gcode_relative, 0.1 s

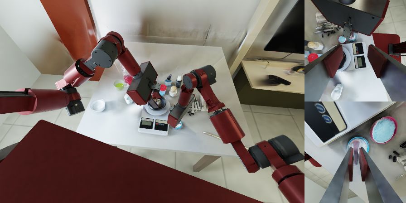R 465 15 55, 0 0 -100, 96 -29 0, 10. L 443 125 205, 2 -50 -87, -100 -6 1, 45. Base. Head 20 54. Camera 93 23 711, 55 19 -81, 34 -94 1

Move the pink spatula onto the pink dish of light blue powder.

T1 G91 G1 X7.6 Y1.8 Z6.0 A0.1 B-0.1 C0.2 S0.0
T2 G91 G1 X0.0 Y0.0 Z0.0 A0.0 B0.0 C0.0 S44.5
